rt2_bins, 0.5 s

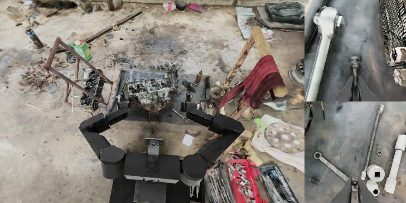R 490 -218 99, 46 0 -89, 4 -100 2, 8. L 515 264 20, 52 14 -84, 28 -96 1, 7. Camera -180 -4 1205, 54 4 -84, 9 -100 1

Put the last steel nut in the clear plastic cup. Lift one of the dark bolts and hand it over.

0 153 94 139 129 128 108 255 112 130 147 129 127 122 255
